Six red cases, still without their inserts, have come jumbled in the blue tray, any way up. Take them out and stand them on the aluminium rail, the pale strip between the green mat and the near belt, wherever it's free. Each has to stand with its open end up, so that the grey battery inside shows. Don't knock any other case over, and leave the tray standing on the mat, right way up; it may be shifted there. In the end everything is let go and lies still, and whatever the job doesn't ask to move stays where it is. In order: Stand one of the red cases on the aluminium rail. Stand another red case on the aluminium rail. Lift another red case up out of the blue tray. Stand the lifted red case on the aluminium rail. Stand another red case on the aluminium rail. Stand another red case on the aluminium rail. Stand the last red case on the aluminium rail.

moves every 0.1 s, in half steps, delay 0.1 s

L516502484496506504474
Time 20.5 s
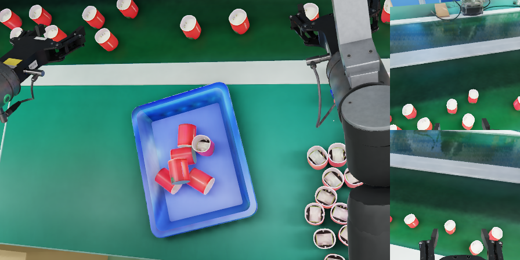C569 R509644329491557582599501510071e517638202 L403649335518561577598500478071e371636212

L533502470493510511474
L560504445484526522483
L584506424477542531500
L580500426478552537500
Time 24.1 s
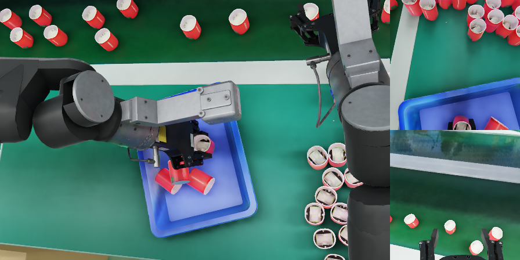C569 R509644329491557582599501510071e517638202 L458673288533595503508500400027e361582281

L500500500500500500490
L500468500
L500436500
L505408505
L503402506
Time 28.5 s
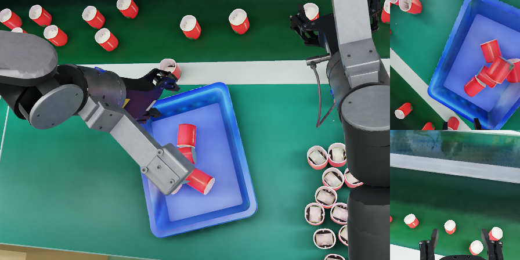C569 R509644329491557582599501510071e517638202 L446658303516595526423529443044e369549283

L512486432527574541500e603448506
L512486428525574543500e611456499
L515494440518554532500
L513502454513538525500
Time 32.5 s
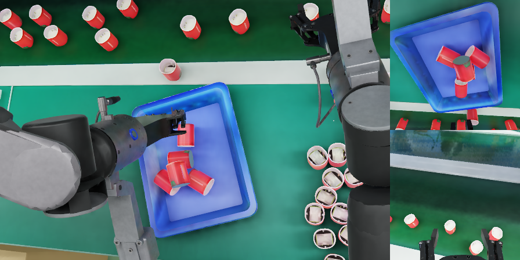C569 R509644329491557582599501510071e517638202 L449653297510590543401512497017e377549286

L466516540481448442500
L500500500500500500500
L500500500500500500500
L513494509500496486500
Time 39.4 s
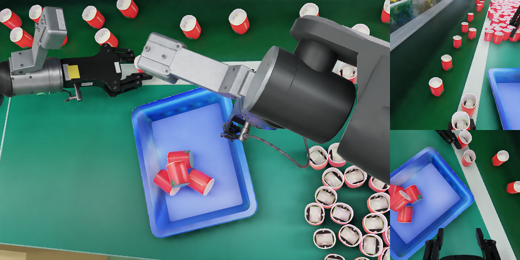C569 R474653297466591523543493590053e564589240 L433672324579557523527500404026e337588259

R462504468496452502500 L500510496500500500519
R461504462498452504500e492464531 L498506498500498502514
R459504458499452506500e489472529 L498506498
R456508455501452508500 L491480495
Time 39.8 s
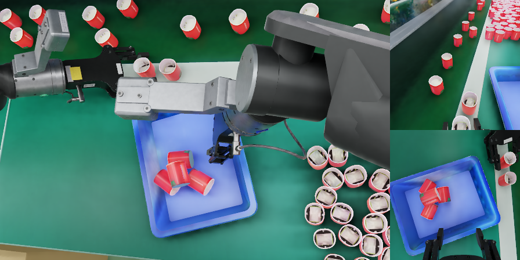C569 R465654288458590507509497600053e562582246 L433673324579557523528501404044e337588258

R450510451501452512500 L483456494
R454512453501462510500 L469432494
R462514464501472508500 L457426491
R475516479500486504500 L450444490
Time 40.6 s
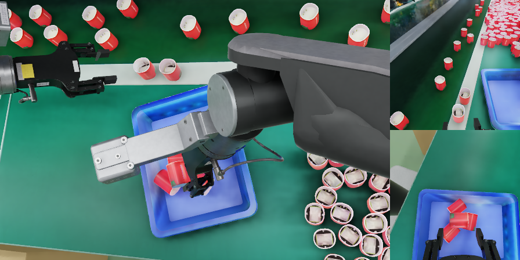C569 R453658277451587492475495597053e558583252 L421658321579557523528501404044e328579248

hold
hold
hold
hold
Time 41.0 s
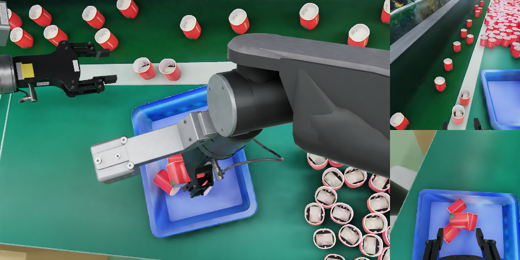C569 R453658277451587492475495597053e558583252 L421658321579557523528500404044e328580247

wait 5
R496508498498498500500
R492518499496496500500
R483534494494496499500
R475544493494498499500
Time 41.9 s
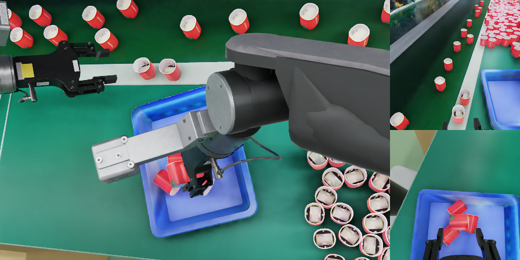C569 R452661277451587490474496596053e557584253 L421658321579557523528501404044e328580247

R479536490
R487522493
R494510497500498500463
R496504498500498500463
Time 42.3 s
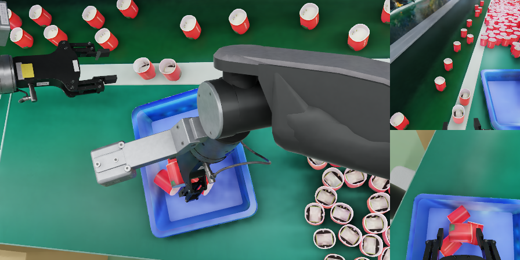C569 R449667276451587488473498596048e553587256 L421658321579557523528501404044e328580247

R498500498500500500475
R500498500500500500482
R500498498500500500482
R500498498500500500482
R500476500
R500454500
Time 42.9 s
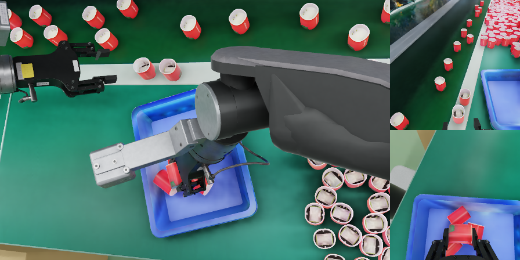C569 R448667276452587488473499596035e553587257 L421658321579557523528501404044e328580247

R499434506
R501428506
R501454506
R499482506e504502496
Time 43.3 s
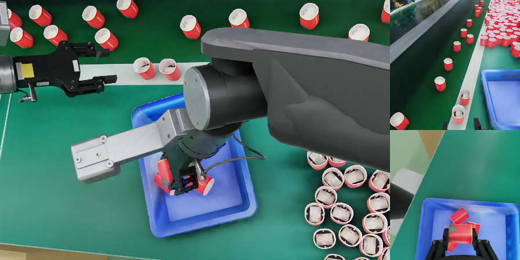C569 R448656276452587488473499596035e554584256 L421658321579557523528501404044e328580247

R500496502
hold
hold
hold
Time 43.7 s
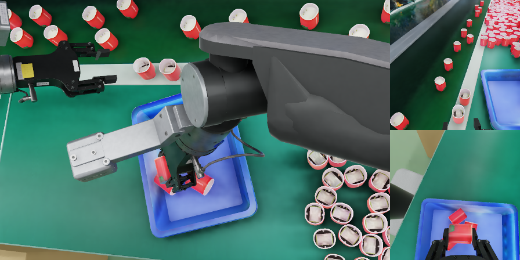C569 R448655276452587488473498596035e555584256 L421658321579557523528501404044e328580248

R500490502502498502490 L503492490496508502500
R498482502502498504490 L508482479493514507500
R489490525520484518490 L513468472491526511500
R481500543536472532490 L516460466487536514500
R485514546544470535490 L519458470485540514500
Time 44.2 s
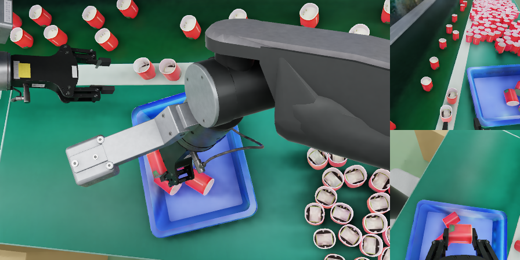C569 R446652279444583493465484592035e556584254 L422655314577564507514494401044e329579249

R487518544551468536490 L517460474485540512500
R486520538555470536490 L519462472483540508500
R488520538556474534490 L518462468482542504500
R486522536554476530490 L525486473486534502500
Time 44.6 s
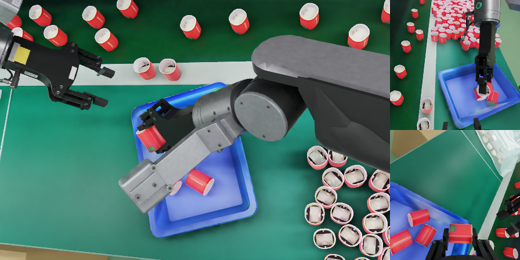C569 R441654289424564507456440566035e559587248 L426648306570568476485481403044e334577258

R487522540554480528490 L532510480490524501500
R488520532539486520490e487540495 L532526478494512501500
R490518521523492511490e486534498 L530530480
R492506515511498507490 L516520486
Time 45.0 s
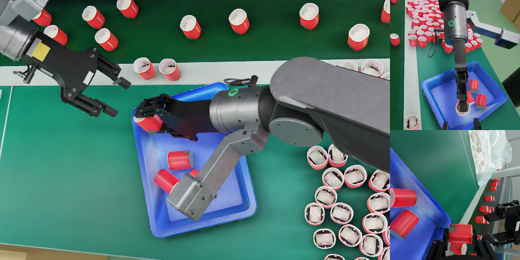C569 R439656297413546515461415535035e558593247 L432649302565566463472476407044e340579266

R496504502 L507506493
L500500500
L500500500
hold
L507508495500500502500
L515514490503500506500
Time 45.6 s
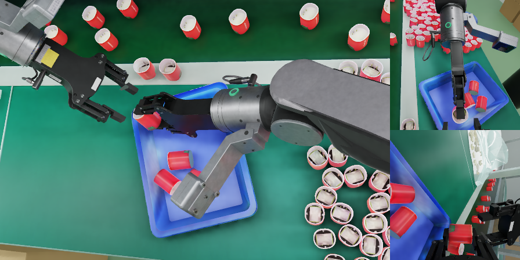C569 R438657298412544516463413533035e558595247 L433651301565567463472476407044e340580266

L524524483503502506500
L530530478502502504500
L524526481
L516518486
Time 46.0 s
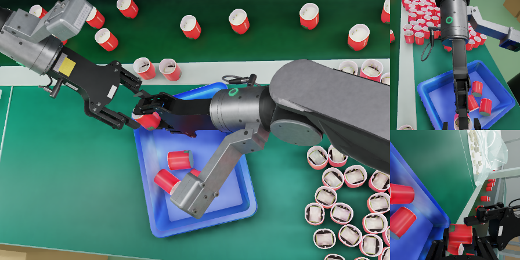C569 R438657298412544516463413533035e558595247 L438656298563569464473477407044e342581268

L507508493500502500473
L502504496500502500473e505492505
L500500498500500500482e503492506
L500500500500500502488
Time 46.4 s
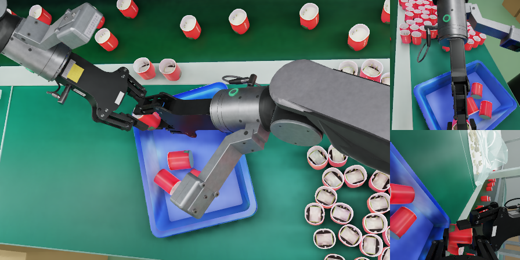C569 R438657298412544516463413533035e558595247 L439657297562569464472477407029e343581268

L500500500500500500488
L500500500500500500488
R500500500500500500518
R500500500500500500518
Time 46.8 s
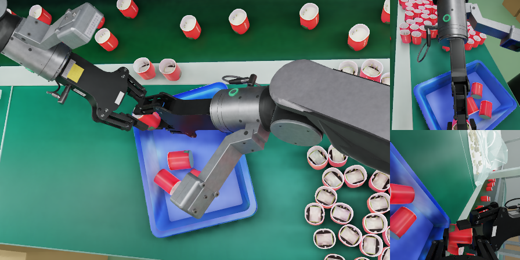C569 R438657298412544516463413533036e558595247 L439657297562570464472476407029e343580269

R500500500500500500514
hold
hold
hold
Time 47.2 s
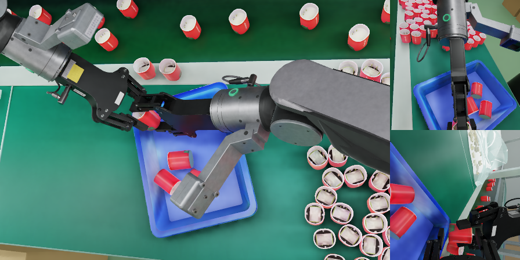C569 R438657298412544516463413533051e558594246 L439657297562570464472476407029e343580269

hold
R514492498 L496494502
R528486495 L493490505
R546480495507494491500 L489490507
R555478492516488482500 L489494509502500502490
R547488488525482473500 L477502531509504507490
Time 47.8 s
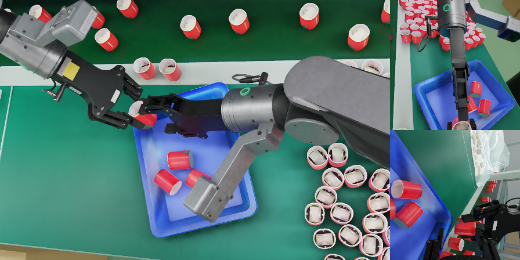C569 R444655296413547514458414529051e561591244 L438656298562570464472476407029e342580269

R532500482529476468500 L465510548516506512490
R521506475529470468493 L456520570526510519490
R520508478529470468493 L447526579533516526490
R516508478530468466495 L444526587534518530490
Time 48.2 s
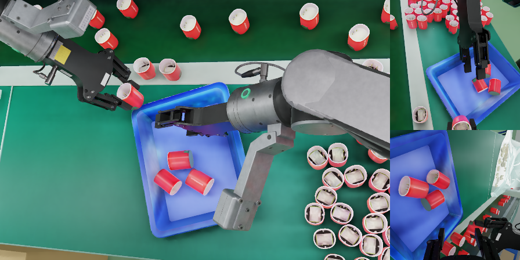C569 R451656292423563510437423502048e563586243 L430660308551581471468487406029e344577271

R513508476531466468500 L444526589534518530490
R509508475529462470500 L461526563523512522490
R511510475529462468500 L478524537512506513490e520484518
R509508473531460468500 L490534515507504505490e516494514
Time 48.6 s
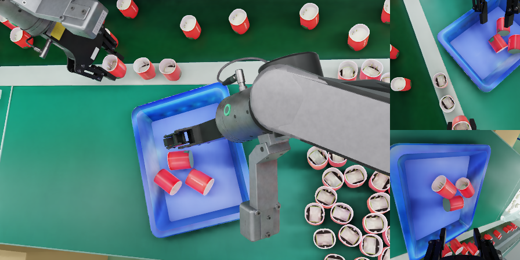C569 R454659287438578508424442470045e562583246 L420665323533593484460498408029e349574275

R509506471531458470500e488500518 L493542507
R508508469529458470500e488502518 L496538498
R506508465529458470500 L498530496
R505508457529458470500 L500516498500500502516
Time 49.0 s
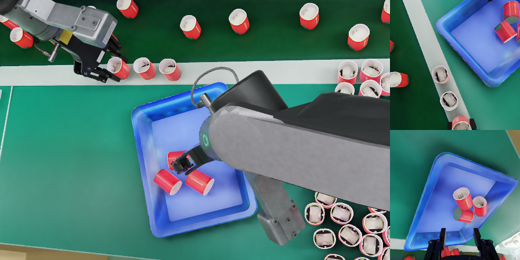C569 R457661282455589510428470438045e560582250 L419672324532594486459500409029e351575277

R505506455531456472500 L498508500500500502516
R501506458524466477500 L500504500500500502512
R500508462516474482500
R495512476507486491500 L496476500
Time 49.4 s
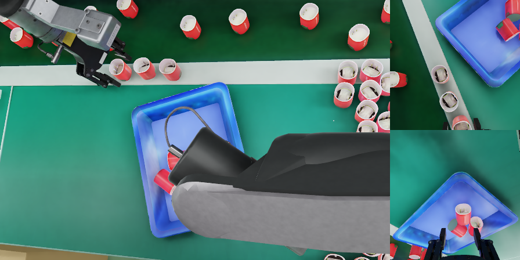C569 R459662275469593518444497417045e556582255 L419673324531594486459500409043e351575277

R493514493 L494450501
R498510500 L482430504
R500506498 L474424501
R502504498 L464440498e471460479
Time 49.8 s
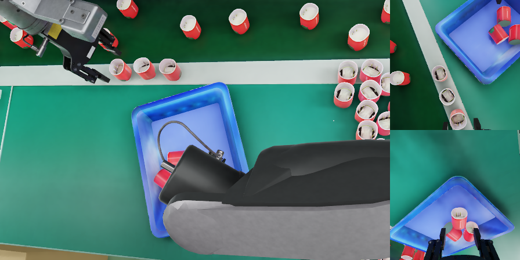C569 R458664273470594519447500415045e554583257 L417664324530594485458499409043e348571275

L461458494e473464479
L471482495
Re500490502 L490494499
Re500490502
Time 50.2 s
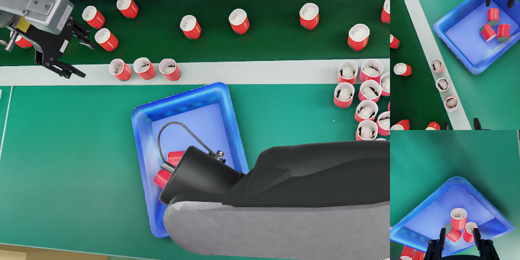C569 R458664273470594518447500415045e554583257 L411657323531594486459500409043e344565272

hold
hold
hold
R494510503
R493520505500498498500
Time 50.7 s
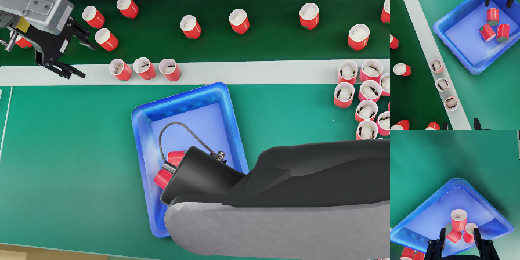C569 R458665273470594519447500415045e554583258 L411657323531594486459500409043e344565272

R489538505
R485552506
R488544501
R494530499
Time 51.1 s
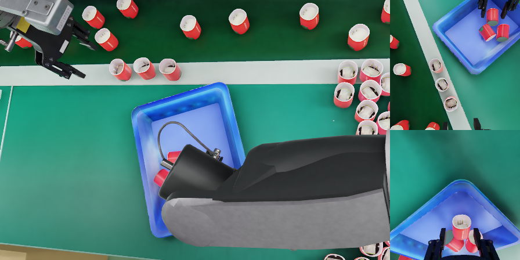C569 R456672275471594519448501415045e550585260 L411657323531594486459500409043e344565272

R496514498498498498471
R500506496498500498471
R500500498500500500482
R500500500500500500488
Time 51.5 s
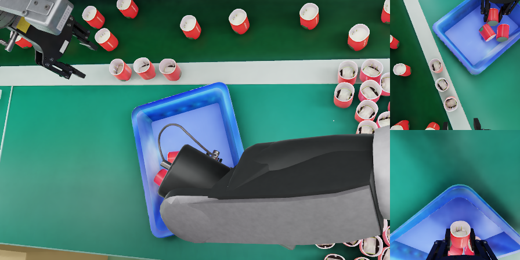C569 R455674275471594518448500415029e549587261 L411657323531594486459500409043e344565272

R500500498500500500488
R500500498500500500488
R500476500
R500454498
R499434506
R501428508
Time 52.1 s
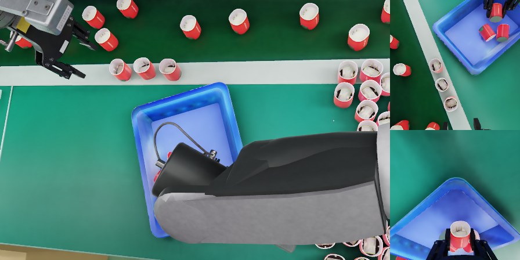C569 R455669274472594516448499415029e549585261 L411657323531594486459500409043e344565272

R499452510
R499482510
hold
hold
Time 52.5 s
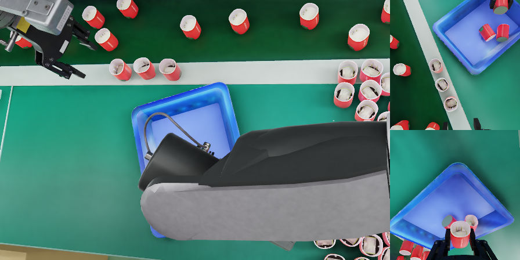C569 R455662275471594517448500415029e551581261 L411657323531594486459500409043e344565272

hold
R502488502500502502490
R502478504500506502490
R513482527495528509490
R522488550492548515490
R531498561488566521490 Le504484504
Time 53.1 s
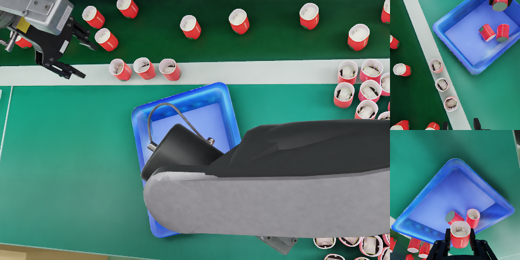C569 R456658278469593519437495422029e553580259 L411657323531594486459500409043e344565272

R531502559487574526490 Le507482505
R532506553481576530490 L496498502
R530504547480574533490
R527506543478574533490
